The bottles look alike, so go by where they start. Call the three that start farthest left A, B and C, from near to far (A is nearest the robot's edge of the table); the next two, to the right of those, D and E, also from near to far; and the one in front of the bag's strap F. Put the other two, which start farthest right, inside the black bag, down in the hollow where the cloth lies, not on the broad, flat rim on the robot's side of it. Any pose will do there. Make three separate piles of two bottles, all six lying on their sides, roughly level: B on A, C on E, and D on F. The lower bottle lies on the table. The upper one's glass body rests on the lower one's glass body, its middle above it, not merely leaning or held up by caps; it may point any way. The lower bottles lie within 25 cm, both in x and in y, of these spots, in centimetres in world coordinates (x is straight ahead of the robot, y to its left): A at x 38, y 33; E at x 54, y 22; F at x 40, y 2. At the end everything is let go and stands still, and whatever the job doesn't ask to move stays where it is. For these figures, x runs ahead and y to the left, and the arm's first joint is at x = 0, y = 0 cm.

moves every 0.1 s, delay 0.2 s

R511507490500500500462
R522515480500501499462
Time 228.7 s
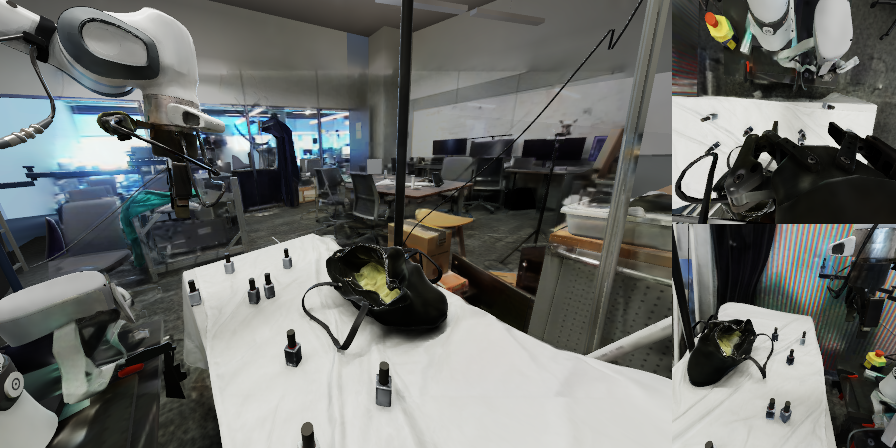C518 R414536369488599492438499578086e341448289

R540526464501501498465
R553534452502502498475
R559539445502502497485
R561540443502503497495
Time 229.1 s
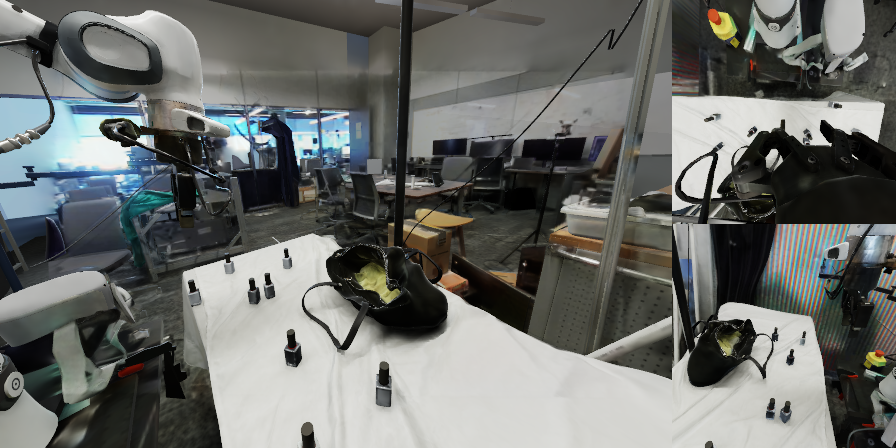C518 R421540363489599492439500579059e342448289

R560540443502502497500
R560540445502502497500
R561540445502502496500
R561541445501502496500
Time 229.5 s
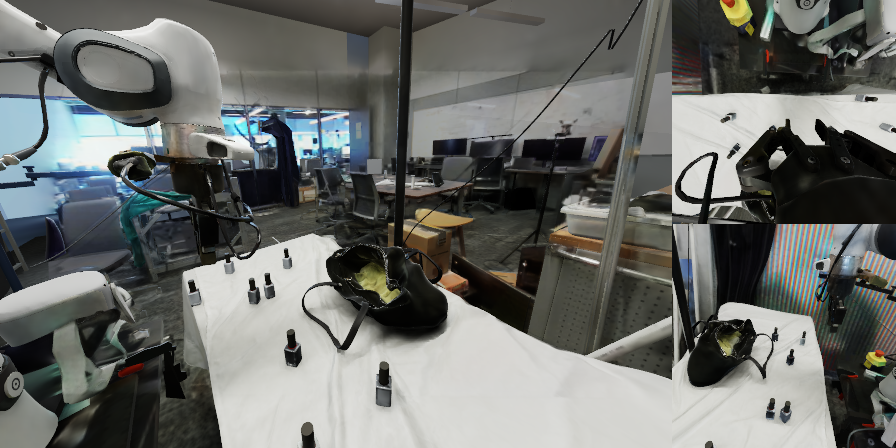C518 R438552347492600495442499581048e346446292

R562541445501502497500
R562541445501502497500
R564541444500502497500
R567540443500502497500
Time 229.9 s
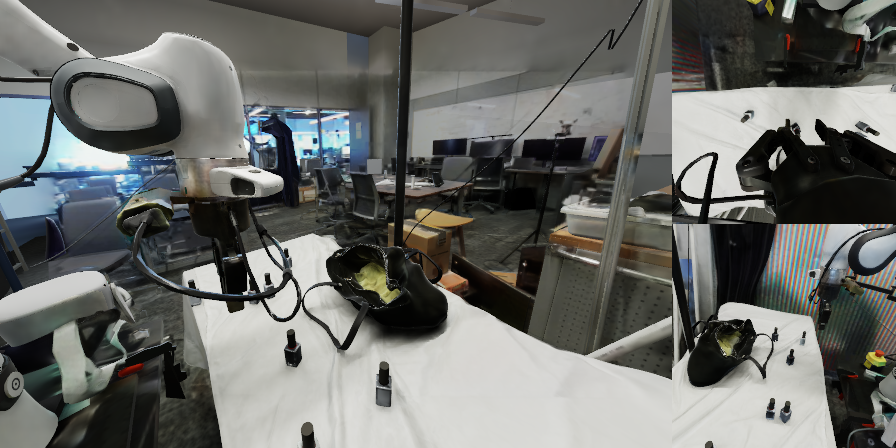C518 R455564330496600498445499583048e358444297

R565538445
R563537449500502499500
R553530461
R544524470
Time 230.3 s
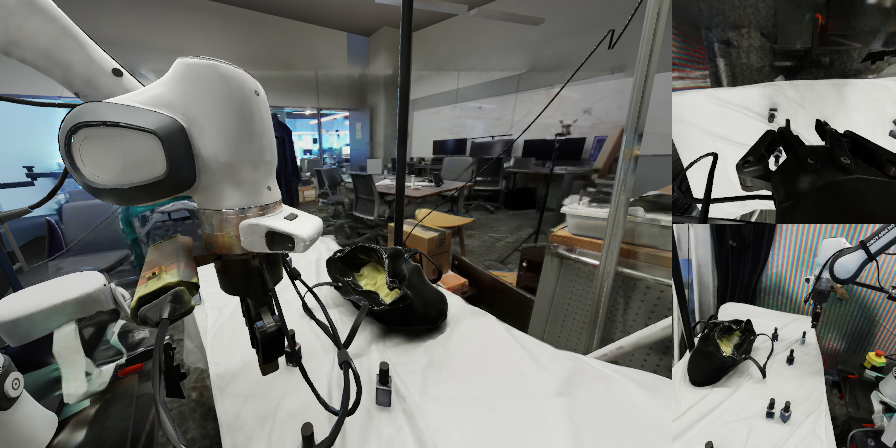C518 R472575314499600500447500585048e375443302

R530515482
R520507492
R512501497
R509498499
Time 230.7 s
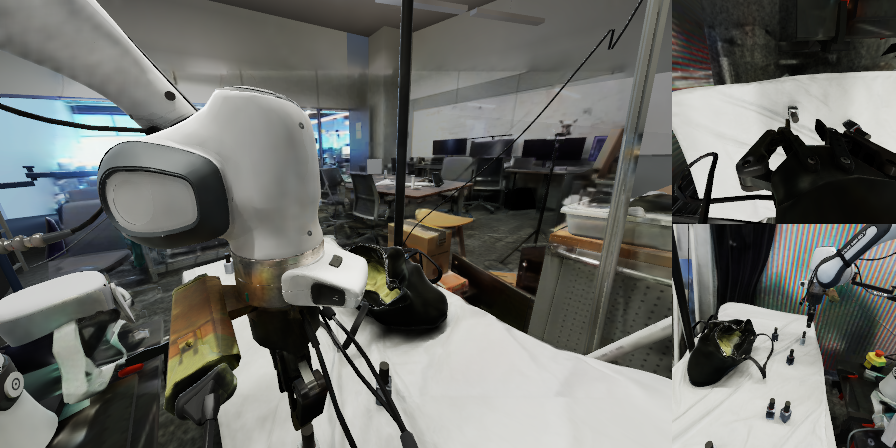C518 R482583305498600499449500586048e389446306

R507497499
R506497499
R504498499
R503499499
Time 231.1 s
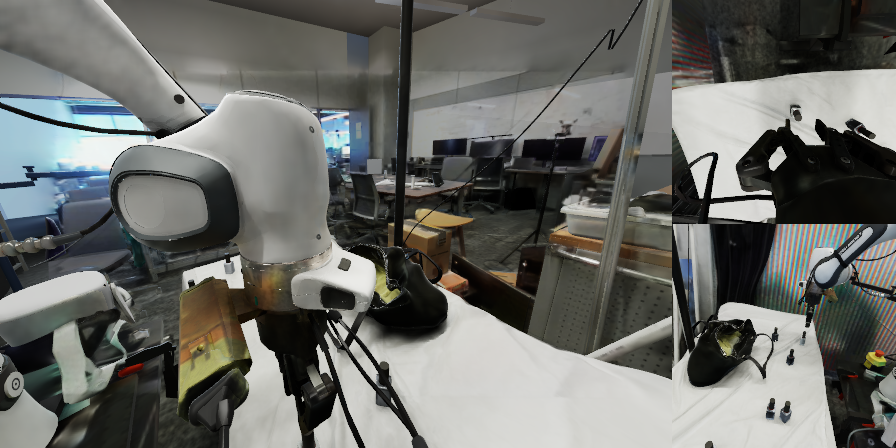C518 R484583305498600499448500586048e391446307

hold
hold
hold
hold
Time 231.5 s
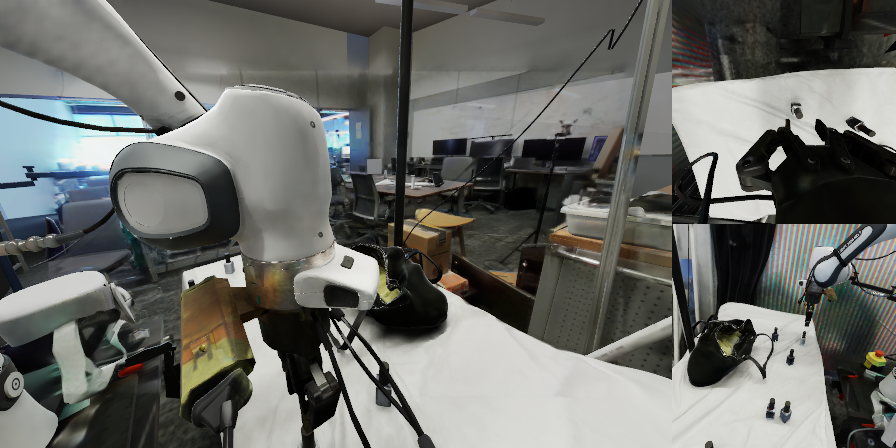C518 R485582304499600500448500586048e391446307

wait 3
R500512502
R500523504
R499535504
R498543504
R497541502
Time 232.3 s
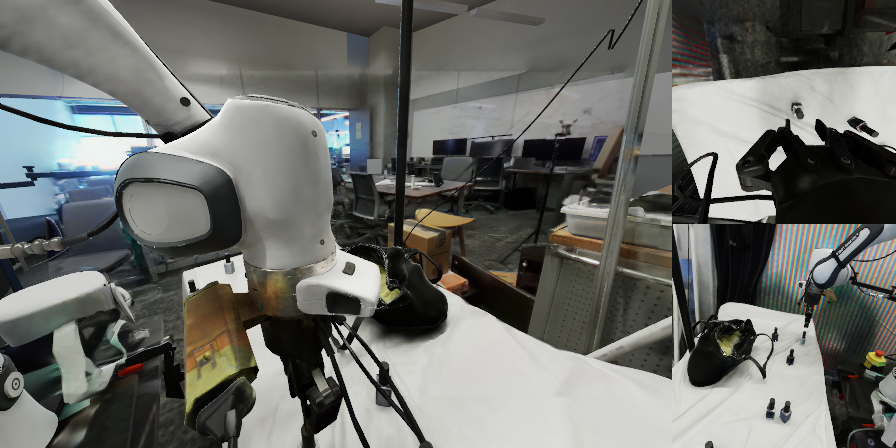C518 R485585305499600500448499586048e393447308

R497536501
R498523500
R499511500
R500502500
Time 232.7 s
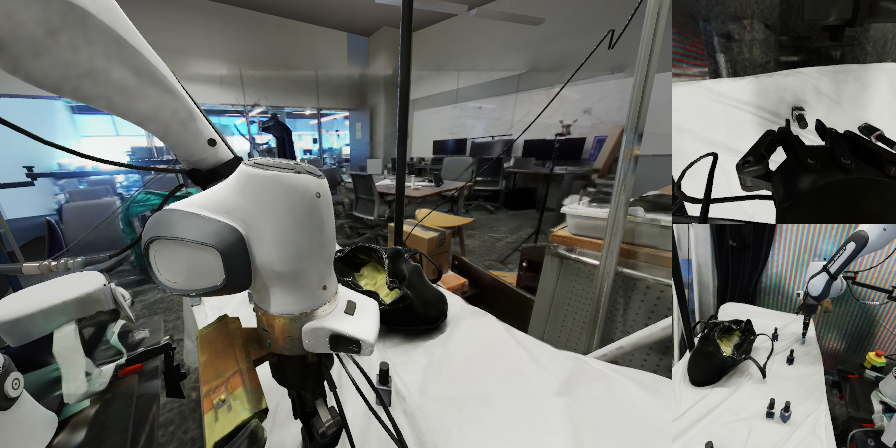C518 R485597305499600500448499586048e401451311

R501497501
R501497501
R500497502
R498498502
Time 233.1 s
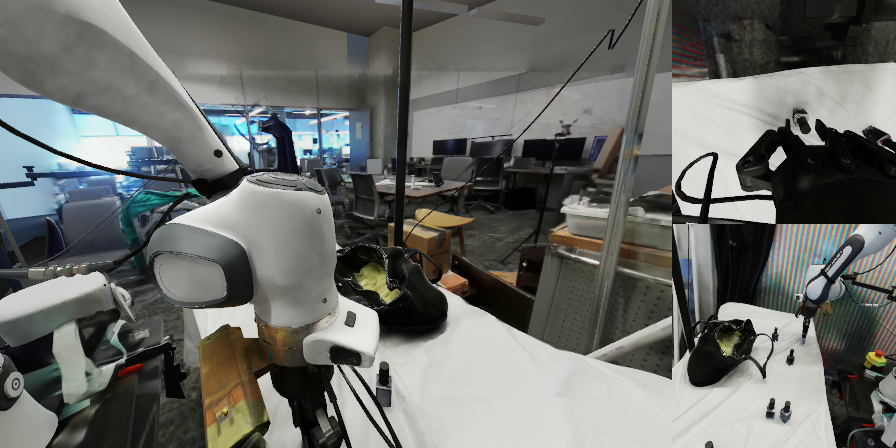C518 R485599305499600499448500586048e404452312

R498498501
R498498501
R498498500
R498498500
R497499500
R497500500
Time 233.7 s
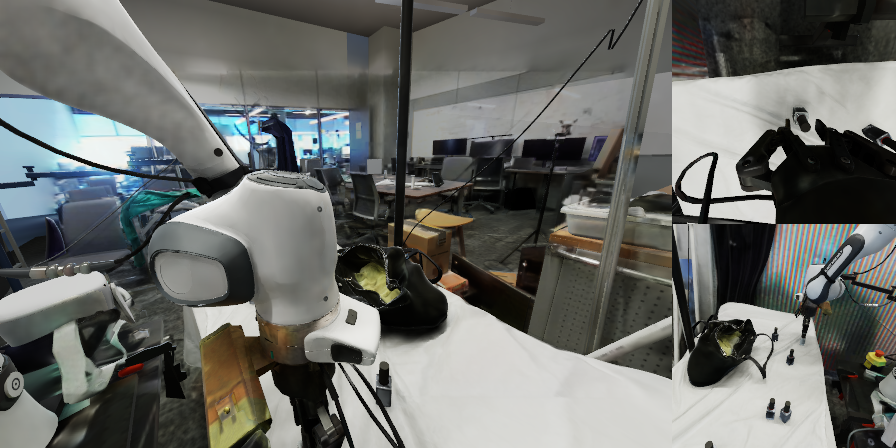C518 R485599305499600500448500586048e403452312

R497500500
R498500500
hold
hold
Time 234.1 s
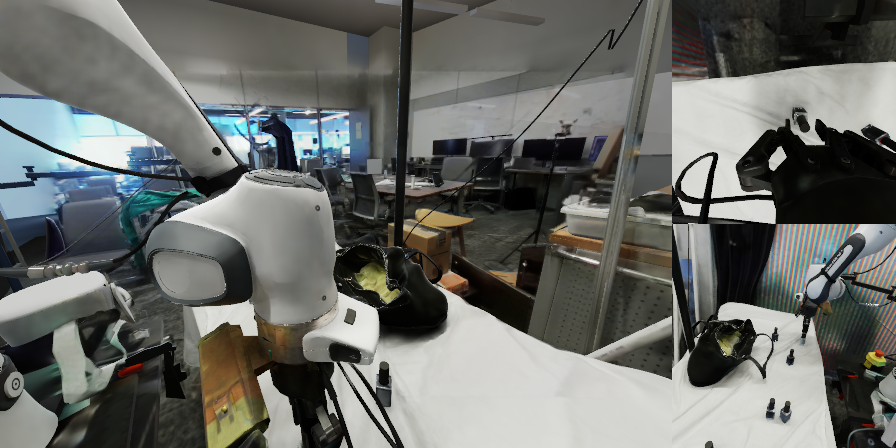C518 R485599305499600500448500586048e403451312

hold
R500500500500500499460
R500500500500500499460
R500500500500500499460
R500500500500500499465
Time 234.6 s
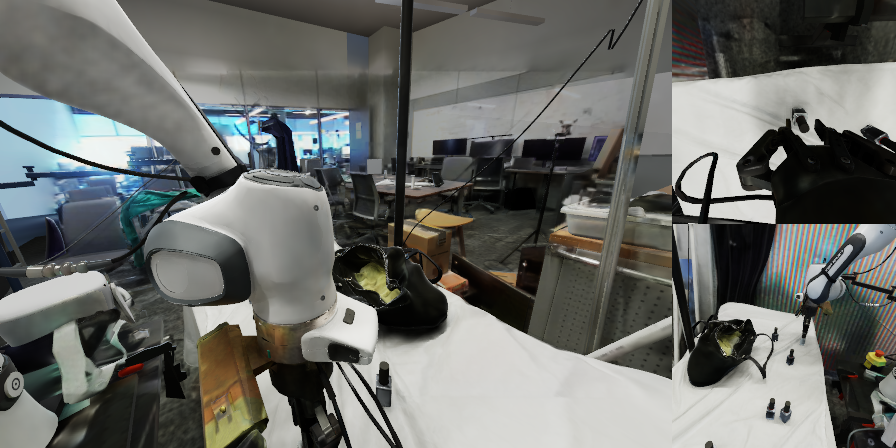C518 R485598305499600500448500586041e403451312

R500500500500500500474
R500500500500500500483
R500500500500500500483
R500500500500500500483
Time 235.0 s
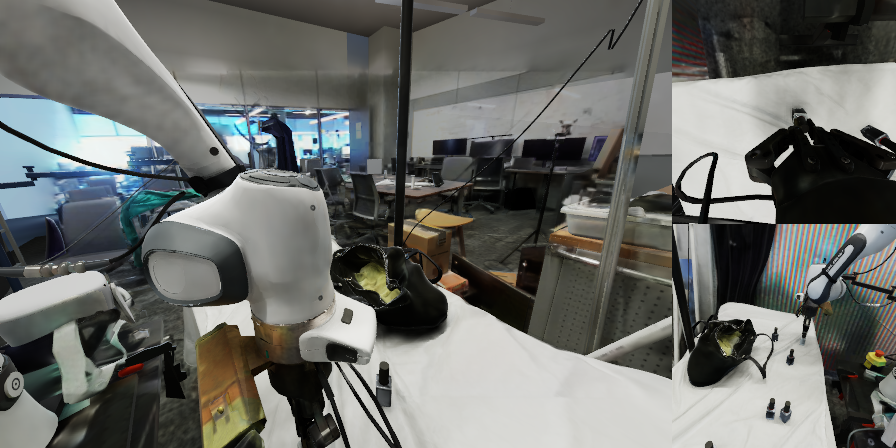C518 R485598305500600500448500586018e402451311

R500500500
R501500500
R501500500
R501500500
R501489501
R501477501
R500459516502500499490
R498443531504500498490
R497441554506500497490
R495446572508501496490
R492456584509501496490
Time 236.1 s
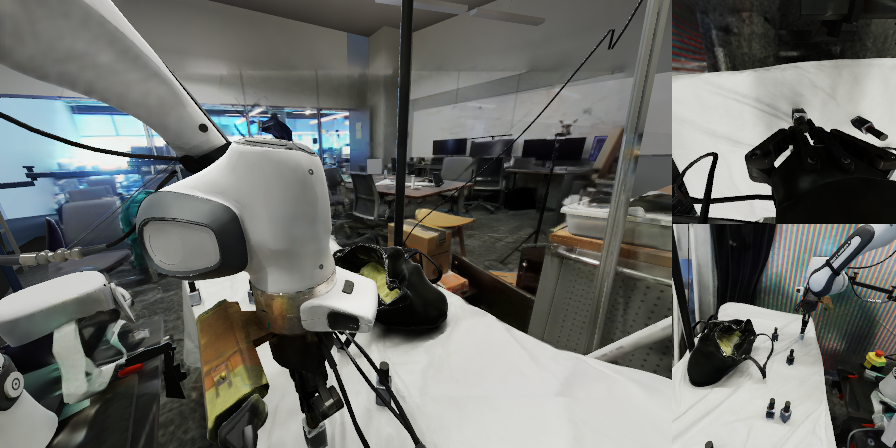C518 R487589310503600503447499585017e396448310

R491465588511501496490
R496473589512502496490
R504478587512502496490
R518486585511502495490
